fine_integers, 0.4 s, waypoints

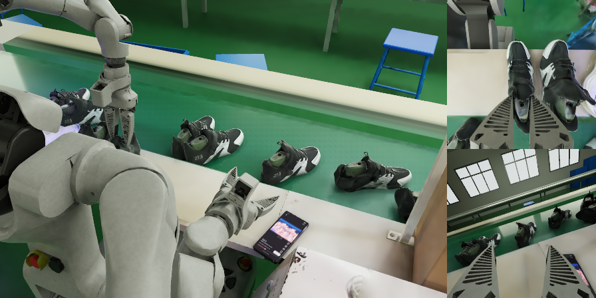R 362 -269 130, 93 -3 -37, -14 -95 -28, 119. L 428 190 93, -17 1 -98, 0 100 1, 36. Camera -315 -463 833, 71 30 -64, 38 -92 0
36182,-26897,12990,-24390,4236,-16725,11869,42818,18982,9310,14,-29662,-89,3645

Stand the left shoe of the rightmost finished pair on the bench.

36182,-26897,12990,-24390,4236,-16725,11869,45596,18261,15535,2851,-30007,492,5830
